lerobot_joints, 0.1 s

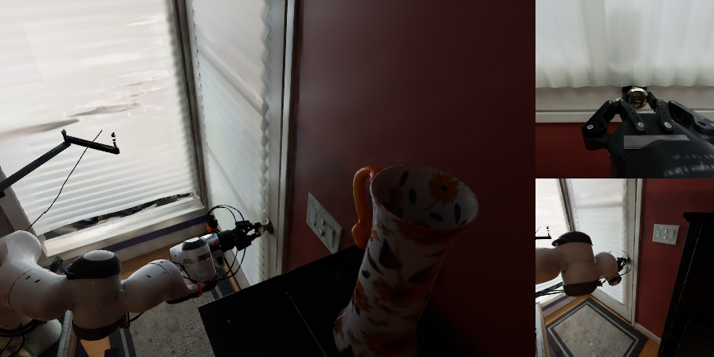R joints -43 79 63 -103 158 129 -140, 779 200 151, 98 21 -3, 3 -1 100, 50. Camera 551 -798 1178, 20 77 -60, 97 -25 1
{"j1.pos": -42.7, "j2.pos": 79.4, "j3.pos": 62.5, "j4.pos": -102.9, "j5.pos": 157.9, "j6.pos": 128.9, "j7.pos": -140.0, "grip.pos": 57}

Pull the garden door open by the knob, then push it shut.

{"j1.pos": -39.1, "j2.pos": 81.2, "j3.pos": 62.4, "j4.pos": -95.3, "j5.pos": 155.3, "j6.pos": 131.9, "j7.pos": -137.0, "grip.pos": 11}
